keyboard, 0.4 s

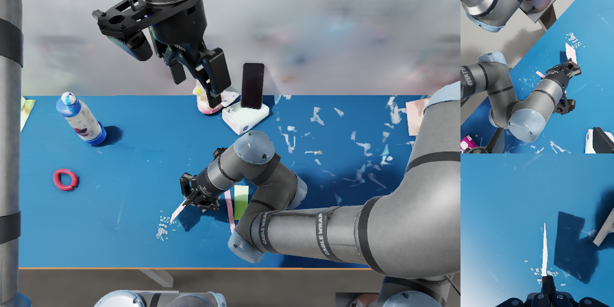R -124 843 317, -57 82 -10, 72 44 -53, 2. L -57 420 347, 12 98 -15, -68 19 71, 88. Camera 913, -1 87 49, 100 1 0

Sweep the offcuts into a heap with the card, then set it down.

R> a42 r1 s15 q8 x1
